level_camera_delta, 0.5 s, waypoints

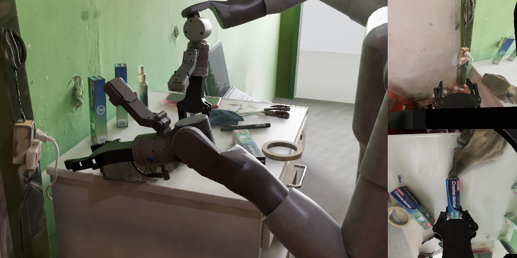R -1 510 1261, -6 98 -17, -95 0 32, 29. L -209 426 904, -85 30 44, 46 0 89, 72. Camera 572, 0 38 93, 100 0 0

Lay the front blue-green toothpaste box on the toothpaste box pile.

R500500500500500500527 L500500500500500500501
